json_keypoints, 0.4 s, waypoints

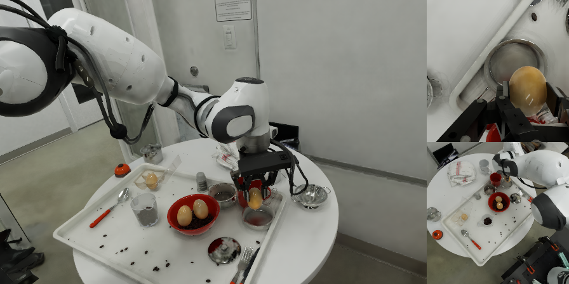R 696 -236 106, -1 1 -100, -67 74 1, 41. Camera 154 -534 620, 70 54 -46, 55 -82 -13
{"arm": {"points": [697.5, -236.6, 226.3, 716.6, -258.4, 105.9, 675.6, -213.1, 106.8]}}

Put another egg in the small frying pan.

{"arm": {"points": [699.4, -238.0, 224.5, 705.4, -245.6, 104.5, 691.4, -230.1, 104.6]}}
